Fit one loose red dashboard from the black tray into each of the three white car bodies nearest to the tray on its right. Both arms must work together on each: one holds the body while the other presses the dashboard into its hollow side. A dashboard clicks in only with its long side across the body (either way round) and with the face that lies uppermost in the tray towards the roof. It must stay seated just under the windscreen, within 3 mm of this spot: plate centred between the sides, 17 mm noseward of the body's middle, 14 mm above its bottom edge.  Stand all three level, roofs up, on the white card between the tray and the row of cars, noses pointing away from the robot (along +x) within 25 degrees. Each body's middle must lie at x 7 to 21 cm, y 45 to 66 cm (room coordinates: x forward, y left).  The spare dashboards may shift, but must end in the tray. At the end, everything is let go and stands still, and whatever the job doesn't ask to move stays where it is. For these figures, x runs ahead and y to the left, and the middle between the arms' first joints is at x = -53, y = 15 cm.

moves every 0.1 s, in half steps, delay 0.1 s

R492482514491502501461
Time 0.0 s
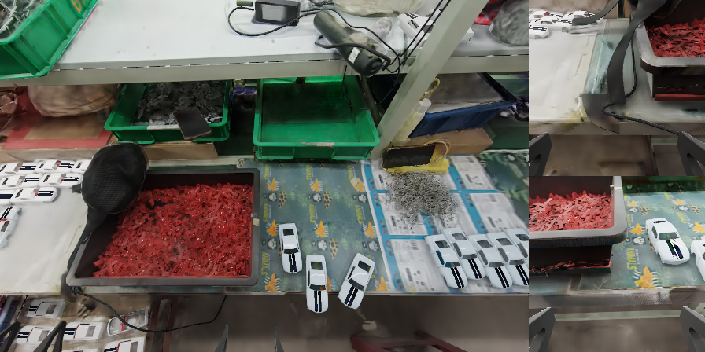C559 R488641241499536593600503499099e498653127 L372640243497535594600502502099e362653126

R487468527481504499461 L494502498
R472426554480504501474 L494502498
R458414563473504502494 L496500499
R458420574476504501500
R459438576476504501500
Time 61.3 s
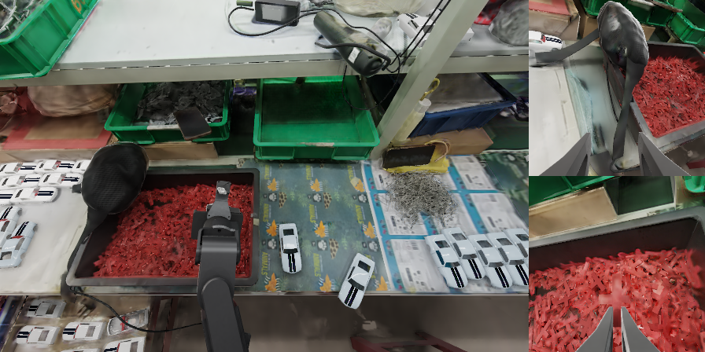C559 R465625305475558577594532506006e503619198 L354609263549540578586465464037e306608155

R505452483514486518494 L574466497507518481500
R507452481515486517494 L577462502507518481500e537534532
R507452481517484517494 L580466506508520480500e541536538
R510456480515486517494 L577468507509518478500
R512458481513488516494 L571478511505516481500
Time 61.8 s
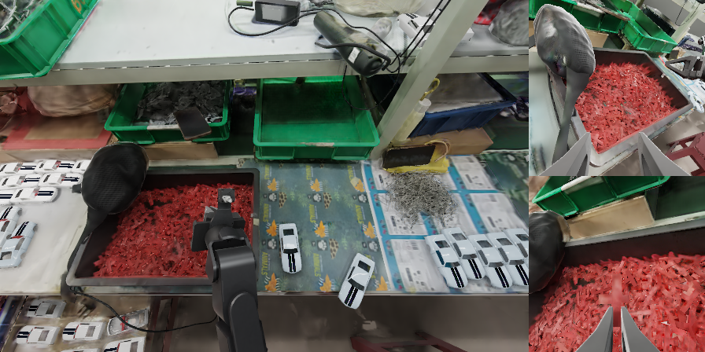C559 R462618299453545576585546525006e507623193 L372603262567527569572454449037e313615160

R508454480515486517494 L577482513506518479500
R507456481513486516494 L573486518504518480500
R509458482513486516494 L573496518501518481500
R510456480515486517494 L574494520504518480500
R512462481511488515494 L572496520503518482500
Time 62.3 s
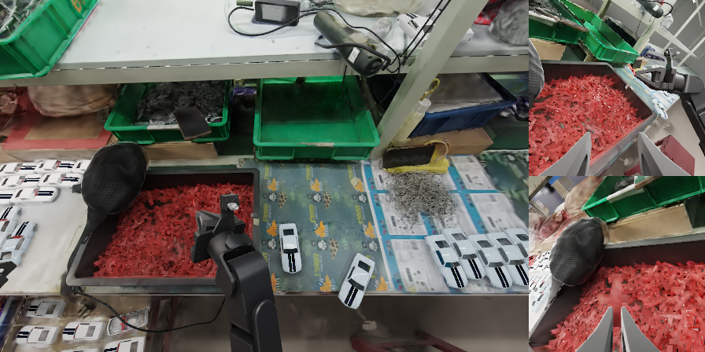C559 R459611293435529570571556543006e510625189 L388597263580511559555447436037e322620168

R510464480511486515494 L576498521501518481500
R505458481515484517494 L575494523502518479500
R510464485511488515494 L574494520503518482500
R512472485509488516494 L576496521503518482500e569516544
R509472482510486517494 L577496522502518479500e574514546
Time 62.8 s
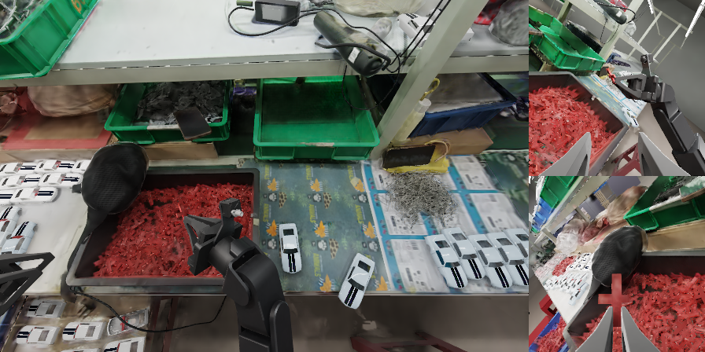C559 R456602287421511561554560559006e511627188 L405595266589495545535443426037e334624178

R510474485509488514494 L575494523500518478500
R508472484509486516494 L571494522501518481500
R505468481510484519494 L575494523503518482500
R505470487509488516494 L577498522500518483500
R503466486510488517494 L580498521500518485500
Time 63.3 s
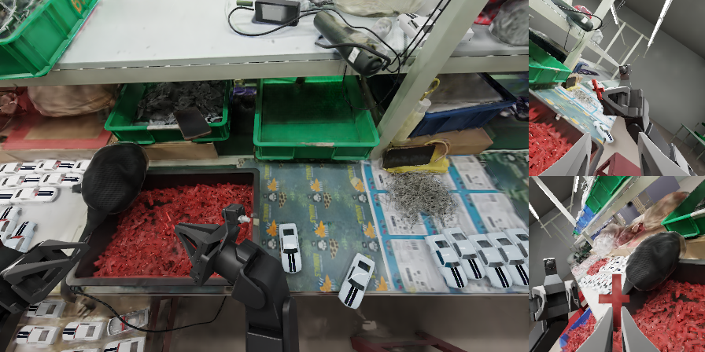C559 R456596281412495548535561571006e510627187 L421593269593477530512442419037e349625187

R498462482512484518494 L577494522501516486500
R495466485510484517494 L578494520499514487500
R497476497505492510494 L555498513497510492500
R500472500505496509494 L543496511497506497500
R500466494509494510494 L541492510
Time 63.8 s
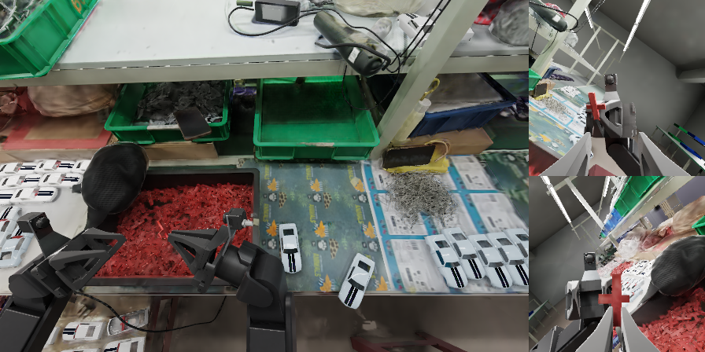C559 R455594276408482536519560577006e509627188 L435591272592466519496443418037e362622195

R498466493507494509494 L546486509
R497470497505494509494 L551486501
R500470496508494507494 L542490502502504501500
R500474500506496507494 L533494502
R502476501504498506494 L531496504
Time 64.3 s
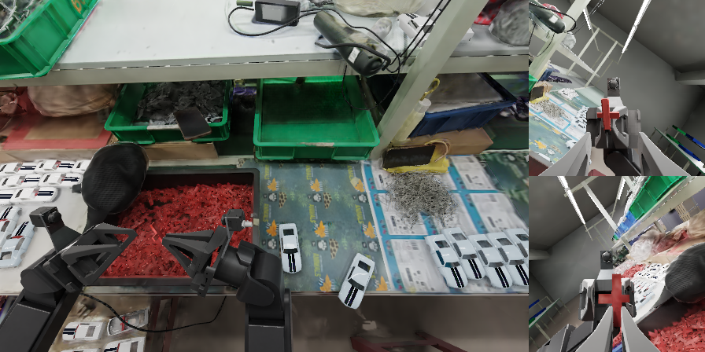C559 R454591274408476530511558580006e508627189 L440589274592465519495443418037e366621198

R501476498504498506494 L533494502
R501474498506496507494 L534494501502504501500
R501474498506496507494 L534492501
R501476503 L528496500
R502478501 L522496500
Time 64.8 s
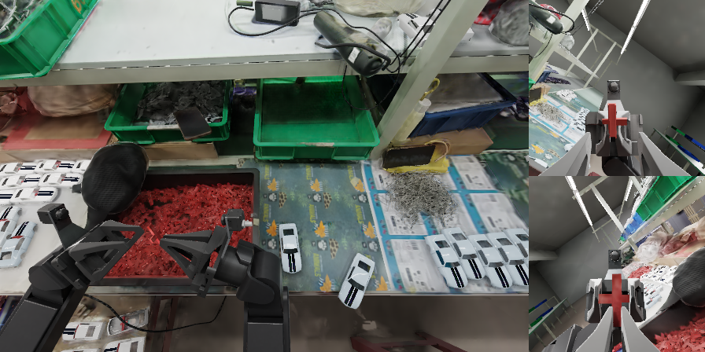C559 R453590273408472527506558581006e507627189 L443588274591464518494443418037e369619199

R502478501 L520498499
R501478503 L520498499
R502478501 L518496498
R502478501 L520498499
R502482501 L514496497
R502490501 L509498499
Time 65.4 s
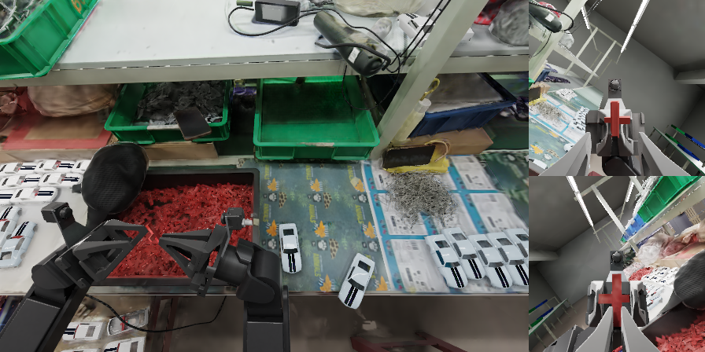C559 R454588274408472527506557582006e507626190 L445588274592465518494443418037e369619200

R502494501
hold
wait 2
L508498501
L514494503
L520492504
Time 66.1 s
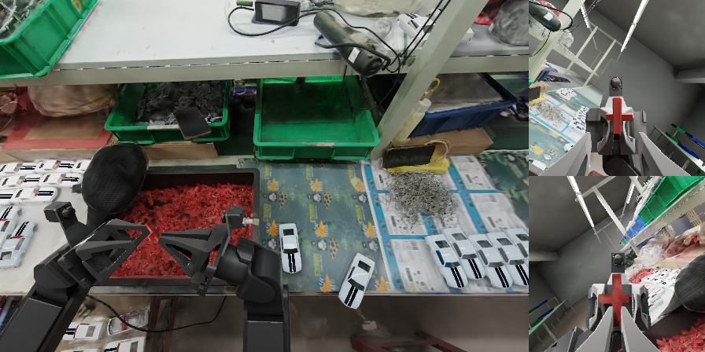C559 R454587274408471526506557582006e507626190 L447588274592465517494443418037e370618200

L520490504
L516494502
L510498502
L510498502
L511496504
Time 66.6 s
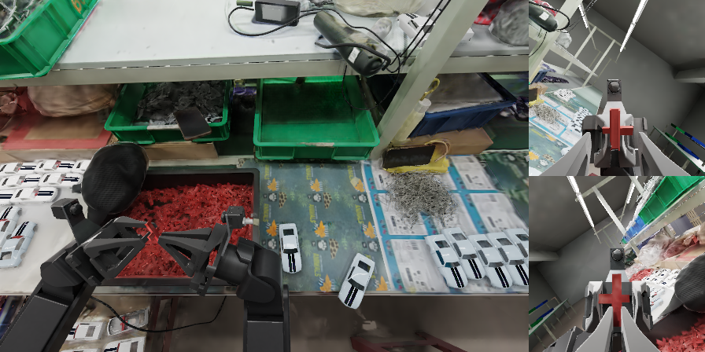C559 R454587274408471526506557582006e507626190 L451586275592465517494444418037e373617202

L514494503e502484512
L512496503e498484510
L504502501
L492500503
L490500505
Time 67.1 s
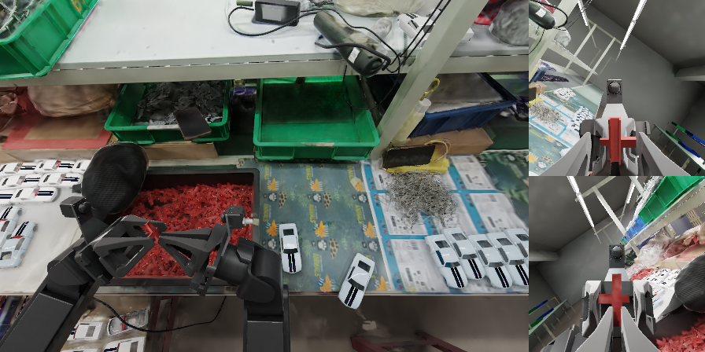C559 R454587274408471526506557582006e507626190 L455585275592466516494444417037e374615203

L490498503
L490498503
L490498503
L496500500
hold
L494498500
L488498497
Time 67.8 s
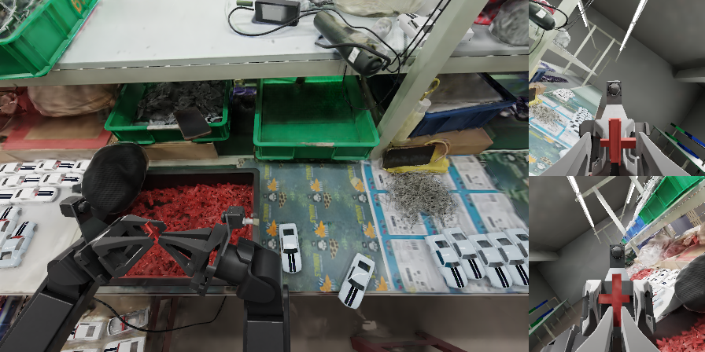C559 R454587274408471526506557582006e507626190 L454585275592465517493444418037e374615203

L490502498
L490500498
L491500501
L491500501
L491502501
L493502502
L493500502
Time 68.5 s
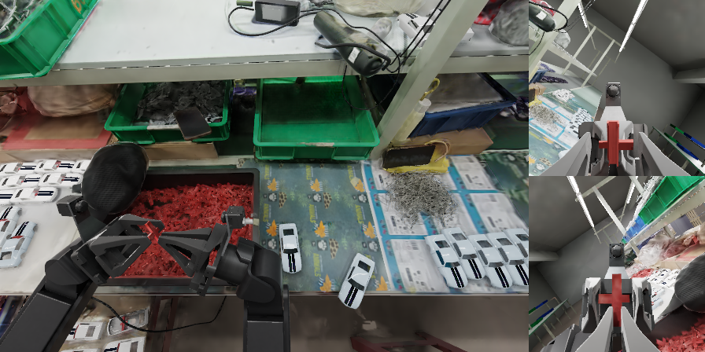C559 R454587274408471526506557582006e507626190 L454584275592465517493443418037e374615203

L498500499
hold
hold
hold
hold
L500504500501500498473
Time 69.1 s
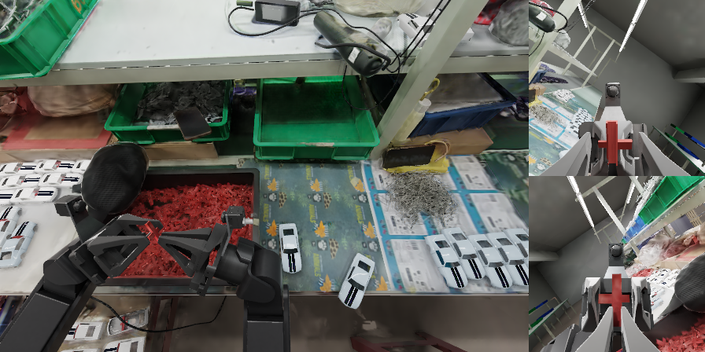C559 R454587274408471526506557582006e507626190 L453584275592465517493444418037e373615203

L500504500501500498473
L501506503498500499485
L503502499500500500487
L503500499500500500487
L503502499500500500487
R500502500501500498514
R500502500500500500514
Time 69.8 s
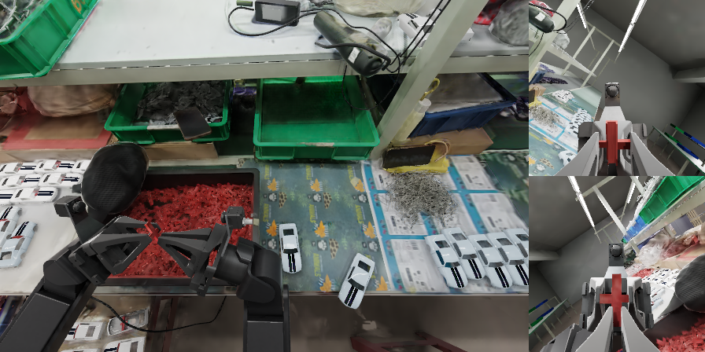C559 R454587274408471526506557582007e507626190 L453584275592464516493444417024e373615203

R500500500500500500512
hold
hold
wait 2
R515502500499502497500
R530502499
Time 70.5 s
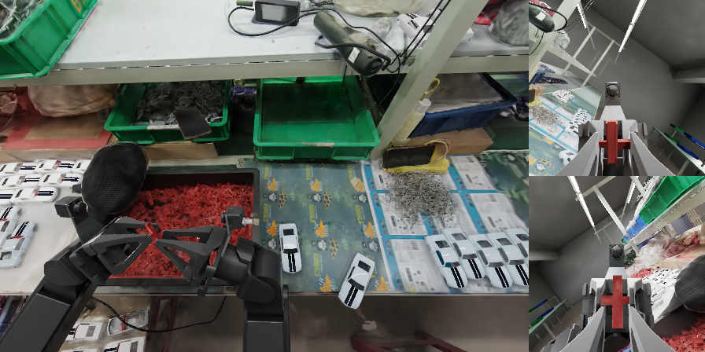C559 R454587274408471526506557582019e508626190 L453584275592464516493444417024e373615203

R552510499498508493540
R570518502497514486540
R572530503496520477539
R563544503494524472520
R558548501494524472509
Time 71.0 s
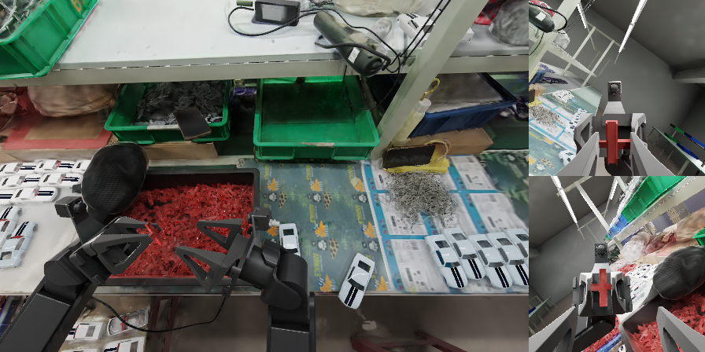C559 R466590275408482536520557579066e515625187 L453584275592464516493444417024e373615203

R559542502494524472500 Le491490505
R561540503495524470500 Le489490506
R561542503495524470500 L499506497
R561542503493526469500 L492496503
R559544502493526469500 L494496504
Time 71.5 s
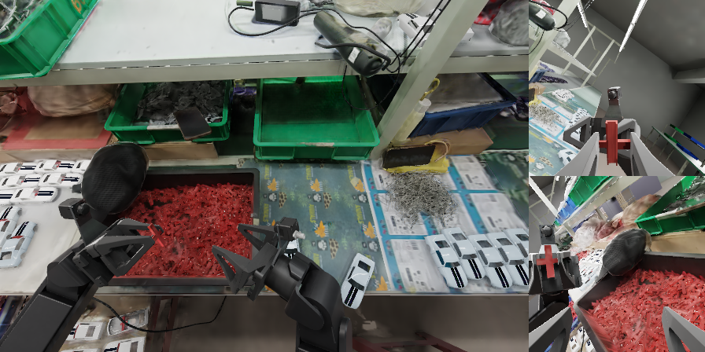C559 R480601278418508556551553568071e525625180 L454585275592464517493444418024e372615203

R558540499495524470500 L497496503
R558540499494524472500 L497496501
R560542500494524472500
R559544502493524469500
R558544501493524469500
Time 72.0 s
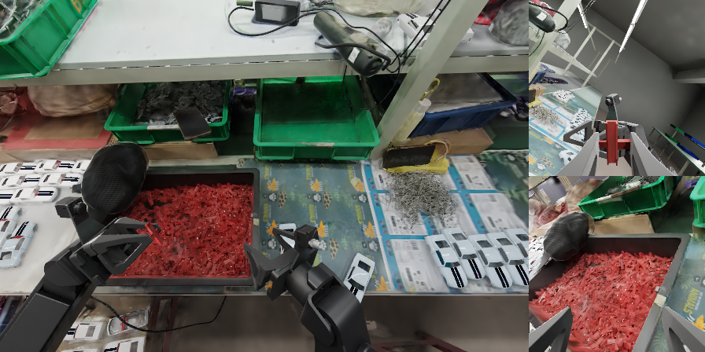C559 R495611280438531572577540550071e532625174 L453585275592464517493444418024e372614204

R554542500493524469500
R548550499491522468500
R541556499490520470500 Le493490506
R533570498492522471500e496514483 Le491490505
R524574494493518474500e490520483
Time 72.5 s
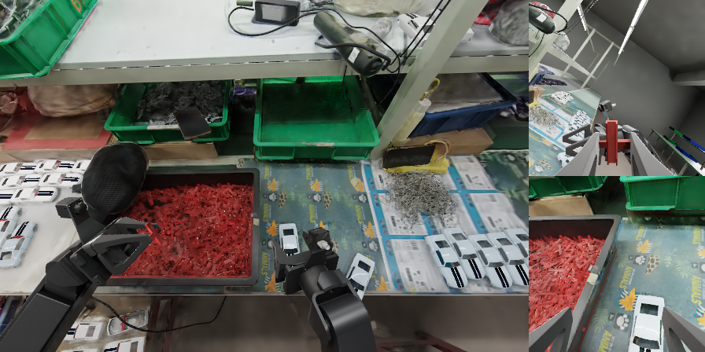C559 R510621283467548582594519527071e535624171 L453585275591463517493443418024e371614204

R504566491491512484500
R489556496494508489500
R484550498495504490500
R487550495495504491500
R490546494494504493500
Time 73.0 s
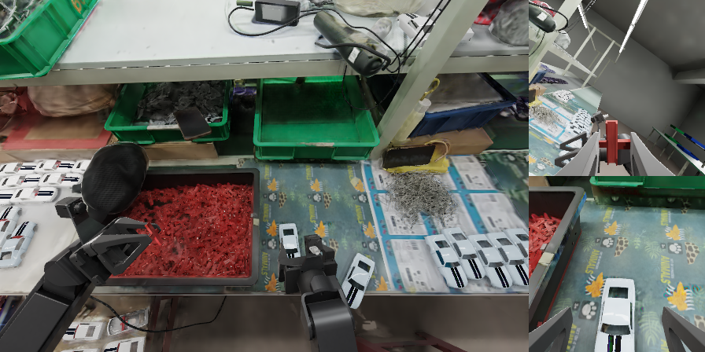C559 R514631283484553583599506515071e533627168 L453585275592464517493444418024e371613204

R488540493494502493500
R490538494496502494500
R491536494495502496500
R490538494495502496500
R491538494495502496500
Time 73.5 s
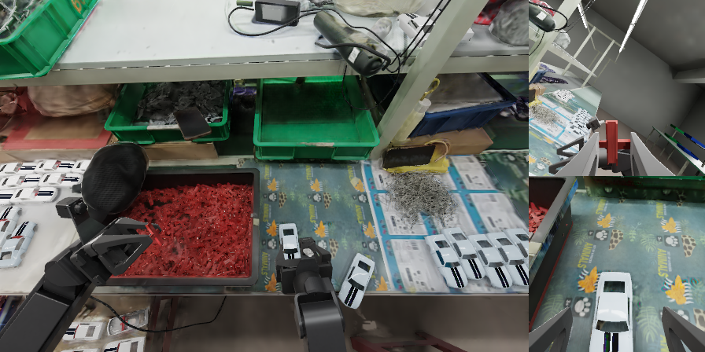C559 R514636283490554583599502511071e532628168 L453585275592464517493444418024e371613204

R490538494493502495500
R491532494494500498500
R489524496
R491522494
R490520494
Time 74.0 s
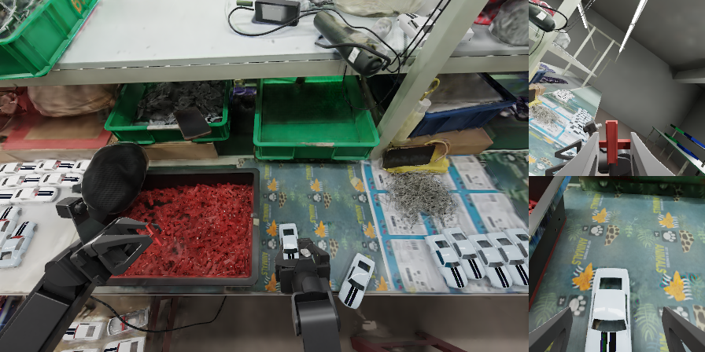C559 R514638283492555583600500509071e531629168 L453585275592464517493444418024e371613204

R490520494
R490520494
R491516494
R494508498
hold
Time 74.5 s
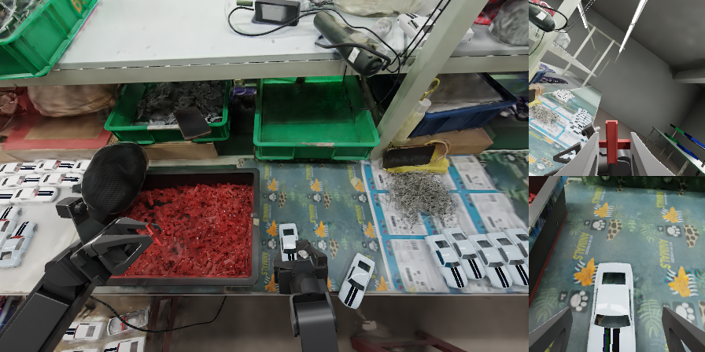C559 R513640282492556582599500510071e531630167 L453585275592464517493444418024e371613204

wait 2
R498516499
R496530499500502500500
R496548494
R497550492496504499500
R502544494
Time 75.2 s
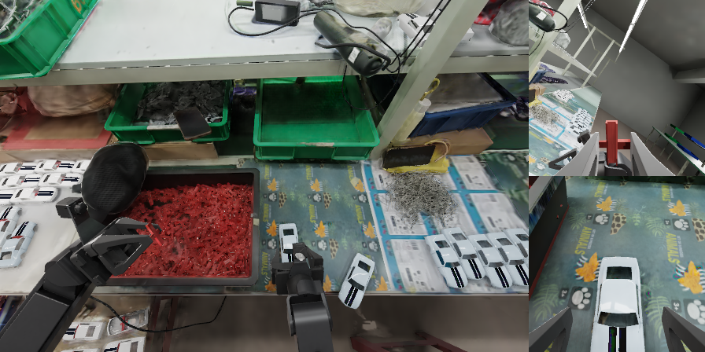C559 R512646282491556582600501510071e530631167 L453585275592464517493444418024e371613204

R503524497
R503518497
R504516500
R503522497
R501522496499502497500
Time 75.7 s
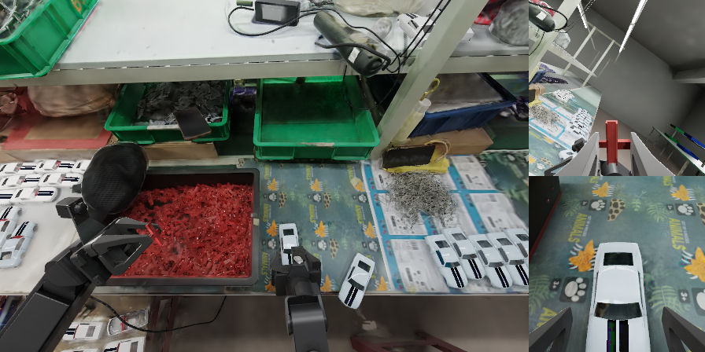C559 R512652282493556582600501508071e529632166 L453585275592464517493444418024e371613204

R501520496
R501518498
R503518499
R503512497
R503508499
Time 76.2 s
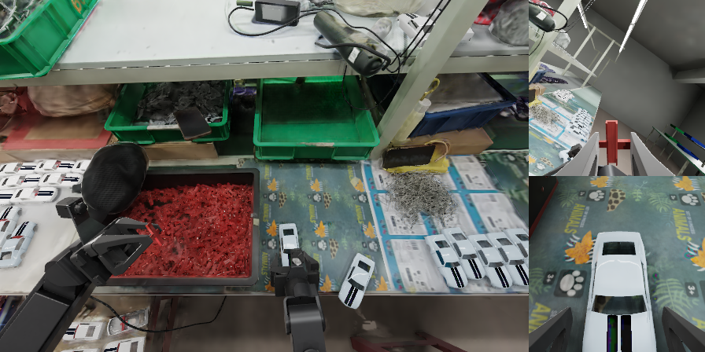C559 R511655281493557582600501508071e528633165 L453585275592464517493444418024e371613204

hold
hold
hold
hold
hold
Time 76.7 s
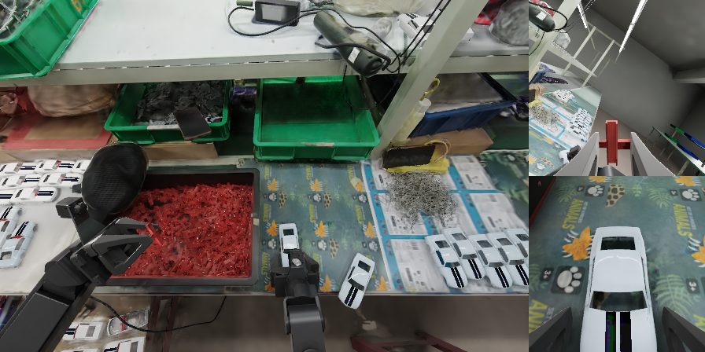C559 R512656281493557582600501508071e528633165 L453585275592464517493444418024e371613204

hold
R500498500500502500467
R500498500500502500467
R498496499502500501479
R500496500502500501488
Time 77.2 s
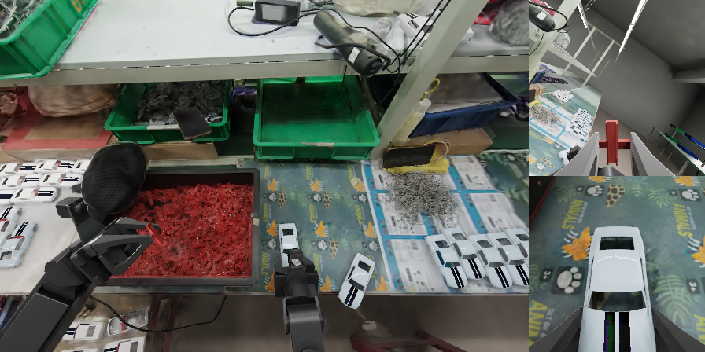C559 R512657281494557582600500507051e527633165 L453585275592464517493444418024e371613204

R503500499500502500488
R503500499500502500488
R501486498 L496502499504498501490
R501472498 L493504497507494503490
R499442502500498504490 L489508496512488507490
R500420504501496509490 L487508489517486507490
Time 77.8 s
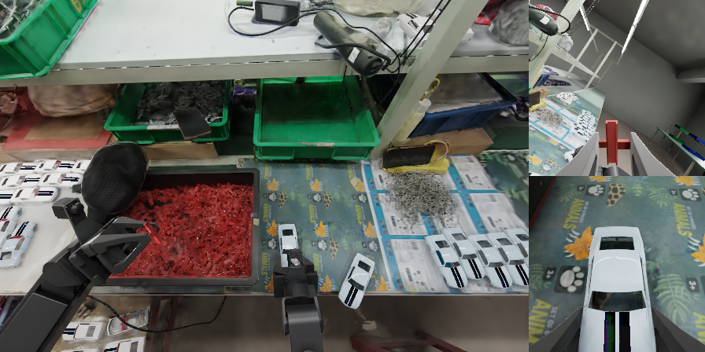C559 R511655280494559580600501507051e528633165 L452585276592465519497447415024e369613204

R506432507504498506490 L494506487512494503490
R516416513505498509490 L494512489508496501490
R515412506500496517490 L494510493509490504490
R518402509502496516490 L490512492509490504490
R511398511502496518490 L485510490512490503490
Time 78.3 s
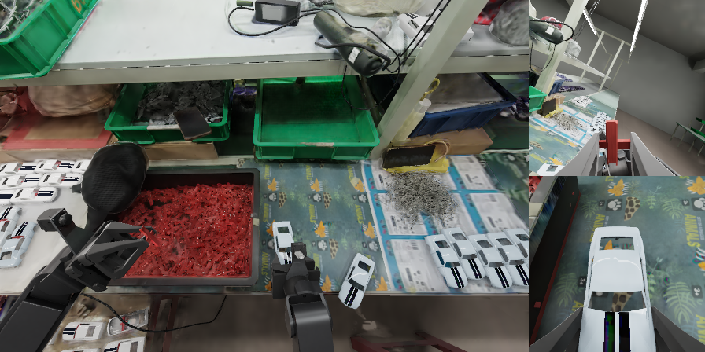C559 R508643280483562576598513512051e529631168 L451586274591466522506457410024e366615202

R500402506498494523490 L486508492513490505490
R497414507498496521490 L488506491512492503490
R484420509500496522490 L488508491512490503490
R465426506495492528490 L487510490513488505490
R467440506498494521490 L488508491509490504490
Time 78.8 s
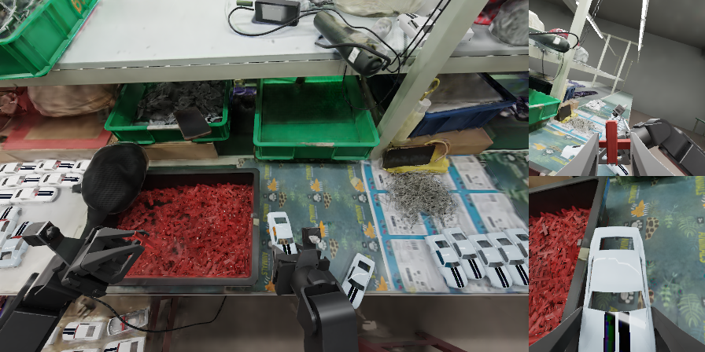C559 R505627280466563570593532516051e529627173 L448587272591467527516468407024e363618200

R455440510500494522490 L486506492510490502490
R447444505495490528490 L489506489514488503490
R455446506499492523490 L489508489510492502490
R457446507499494523490 L487508490512492503490
R452446502493492529490e496480526 L485508494513488505490
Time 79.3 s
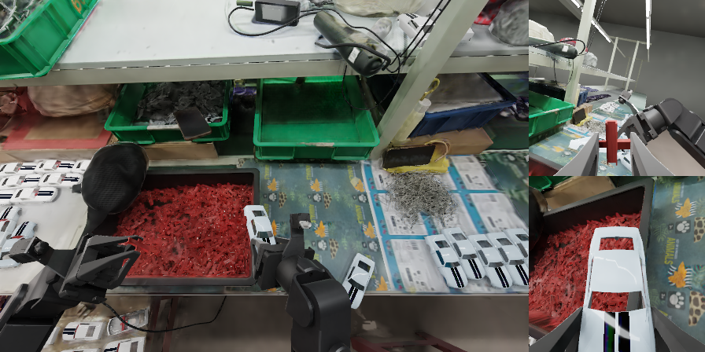C559 R494617280450559564584551519051e524626180 L446588271589467531525478406024e361621196

R455448506497492525490e505474526 L486506492509490504490
R458448507498492516490 L488508491511490504490
R452452502492492525490 L488506491514488503490
R455454504496492522490 L488504491510492502490
R445450504498490523490e496476526 L491506494507492503490
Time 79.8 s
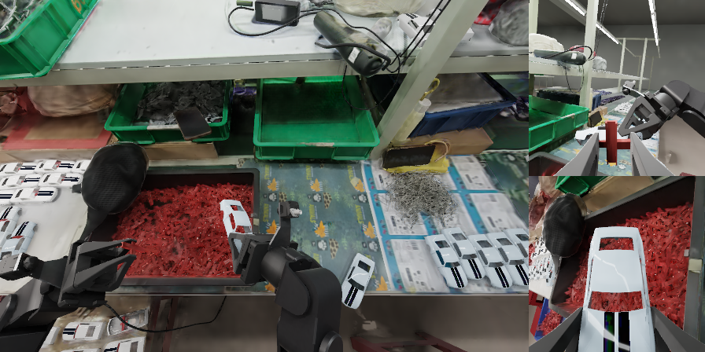C559 R482607280434550556570569520051e521623185 L443589270587466535534489406024e359623194

R450448502492492527490e503472525 L494506498509490504490
R469460503495494513490 L495504496508492501490
R462454504496492520490 L501504498506494502490
R447452503491490529490 L503502503507494503490
R447456505492490525490e490480524 L504500501506496500490
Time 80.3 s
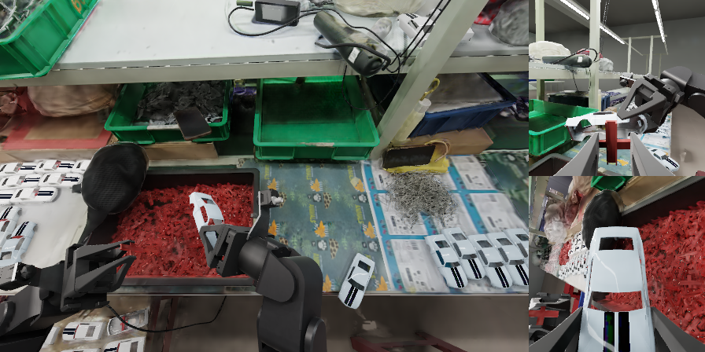C559 R470598280421540548553583519051e518619191 L443590270586466538540497408024e358624192

R455450504495492524490e498476521 L509498506504496500490
R471464504493494517490 L514498508
R468464505495494519490 L514498508502498501490
R474474505497496514490 L513498505
R477478498498498510490e503490508 L515496506
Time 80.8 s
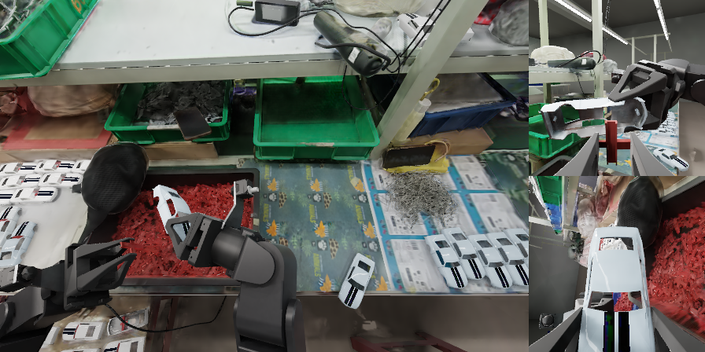C559 R458591280412527539536592516051e513617195 L443589271585465540543501409024e358624193

R483484493499500508490e513492501 L519496505
R485492490500498500490 L519496507
R487488489 L517496507
R487490490501498503490 L515498506
R487490490500498504490 L516498504
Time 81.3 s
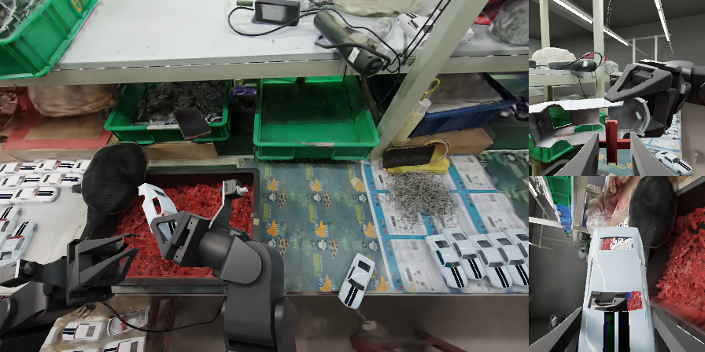C559 R454589279411523539531594514051e512617196 L444588273585465540543501410024e359623194

R482490491 L516498504
R478490489500496504490e504498500 L516498504
R481492488500496504490e507498498 L516498504
R492498493 L514500501
R503496497 L513500499
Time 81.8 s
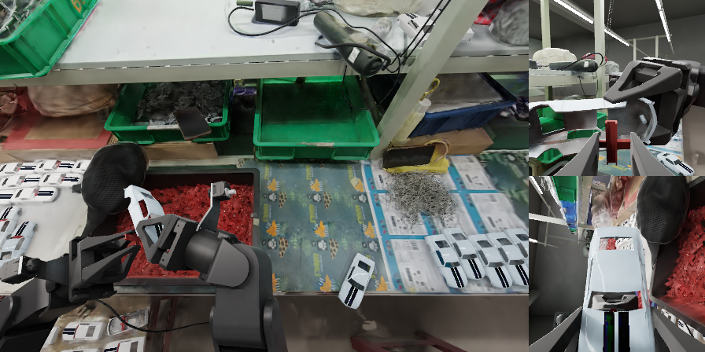C559 R449587278409520537527595514051e511617196 L444588274584465540543500410024e360623195

R503496497 L513500501
R503496497 L513500501
R503496497 L509500499
R503496497 L504500500
R505498498
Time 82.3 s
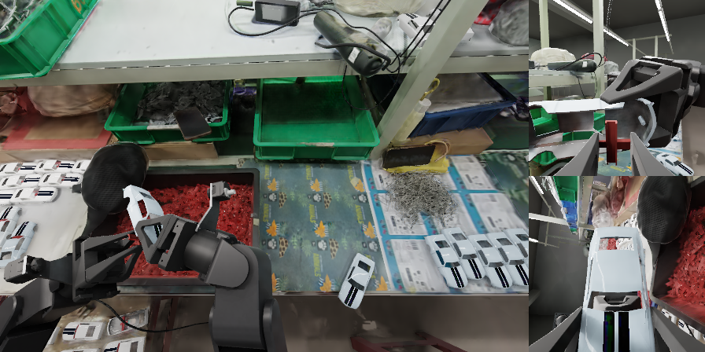C559 R449587278409520537527595515051e512617196 L446588274585465540543501410024e361623195

R504500500
R504500500
hold
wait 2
L505498504499498502490
L512494509
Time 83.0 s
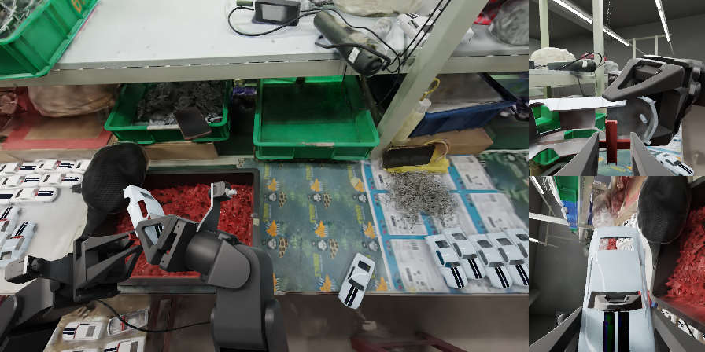C559 R449587277409520537527595515051e512617196 L446588274584465541543500410024e362622195

L517488511501498503490
L516488513
L514492508
L509498506501498503490
L510498506
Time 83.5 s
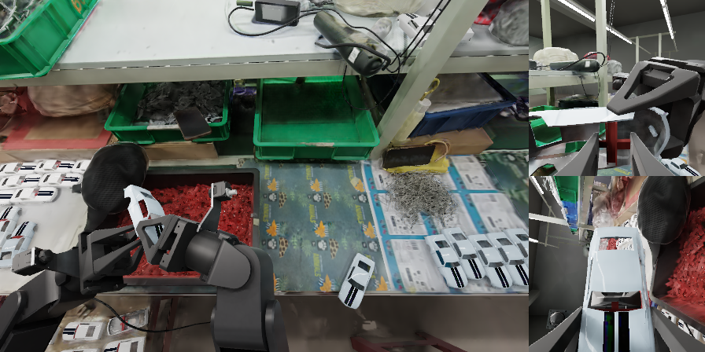C559 R449587278409520537527595515051e512617196 L449586277584466542545501411024e364621197

L513494505
L515494506
L512494507
L507496503
L506496502
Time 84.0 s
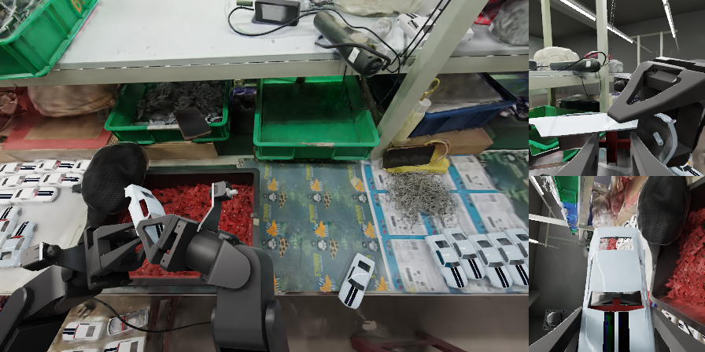C559 R450587278410520538527595515051e512617196 L452585278584466542546502411024e366620199

hold
hold
L499498497500500500515
L497500497500500500515
L496500494500502500515
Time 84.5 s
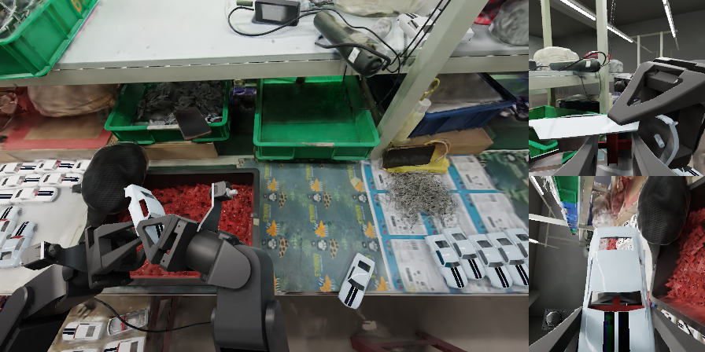C559 R450587278410520538527595515051e512617196 L452585279584466543546501411031e366619199

L492502493500502500506
L490504494
L488506493
L487500490
L485500488
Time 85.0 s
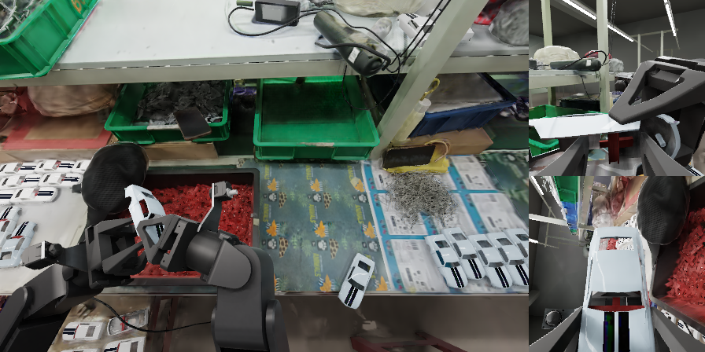C559 R450587278410520538527595515051e512617196 L452585278584467543546502411040e366619199

L484502487
L480506490
L481510495
L484508496
L486504497
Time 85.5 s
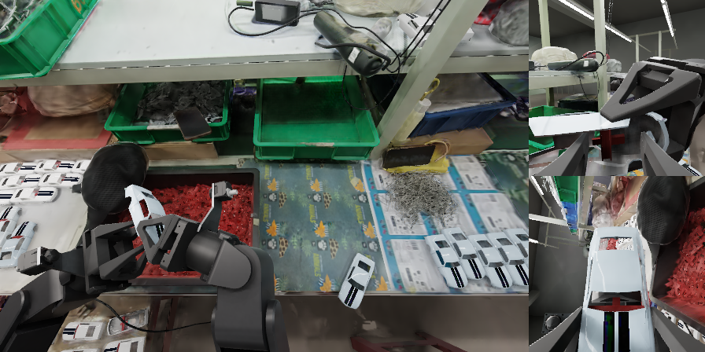C559 R450587278410520538527595515051e512617196 L451585276585467542545502411040e365620198

L486504497
L486504497
L490506498
L494502498
hold
